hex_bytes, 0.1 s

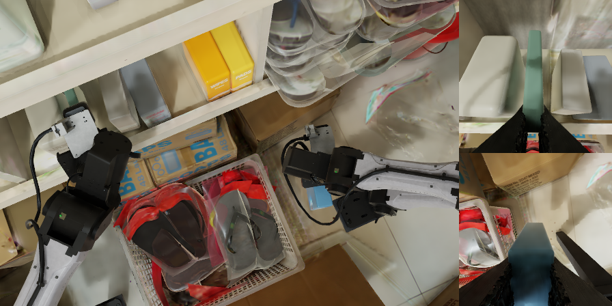R 201 1201 163, -4 98 20, 99 0 17, 30. L -260 922 195, -33 61 72, 92 3 40, 12. Camera 1558, 0 99 16, 100 0 0

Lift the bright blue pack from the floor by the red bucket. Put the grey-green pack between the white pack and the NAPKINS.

800800800800800800FF47D380381E8087FD800FFF
